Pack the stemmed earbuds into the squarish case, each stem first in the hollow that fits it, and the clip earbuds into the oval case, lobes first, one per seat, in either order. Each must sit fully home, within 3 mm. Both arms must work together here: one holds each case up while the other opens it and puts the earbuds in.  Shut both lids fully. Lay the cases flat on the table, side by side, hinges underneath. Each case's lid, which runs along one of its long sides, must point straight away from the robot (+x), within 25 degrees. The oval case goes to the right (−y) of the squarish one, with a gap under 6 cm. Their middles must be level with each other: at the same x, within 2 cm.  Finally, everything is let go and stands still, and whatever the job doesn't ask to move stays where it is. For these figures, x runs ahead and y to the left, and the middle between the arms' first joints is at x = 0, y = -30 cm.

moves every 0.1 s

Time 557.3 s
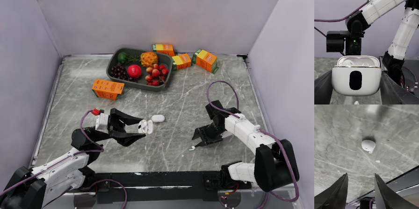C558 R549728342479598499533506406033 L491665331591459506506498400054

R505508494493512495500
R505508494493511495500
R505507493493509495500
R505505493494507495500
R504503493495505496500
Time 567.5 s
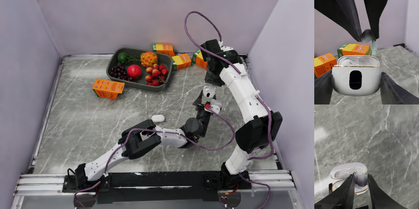C558 R567680393535579550590486459017 L561689386531464588595510471054

R499495498504500501500 L502499499
R500495498504500501500
R500494498504500501500
R500494498504500501500
R500494497504500501500
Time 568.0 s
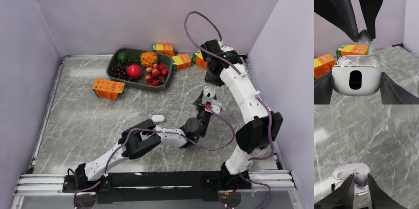C558 R567680393534579551590487459017 L561688385532464588595510470054

R500494497503500501500
R500496499
hold
R499502501
R500503501
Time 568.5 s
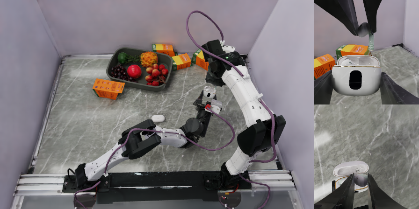C558 R567678393534578553590489459017 L561688385532464588595510470054

R500503500
R500503500
R500503500
R500503500
R500502500
R500502501
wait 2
R499505501
R499508501
R499511501
R499510501500500499500
R498507501
